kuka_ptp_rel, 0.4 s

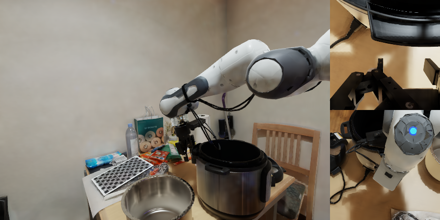R joints -2 56 -1 -59 -4 101 -20, 713 -56 156, -24 -8 -97, -33 94 0, 63. Camera 150 453 515, 82 -55 -15, -57 -82 -6

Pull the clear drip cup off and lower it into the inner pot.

PTP_REL {A1 0.70, A2 1.13, A3 -1.28, A4 0.46, A5 -0.65, A6 -3.89, A7 0.26}
GRIP(62.4)
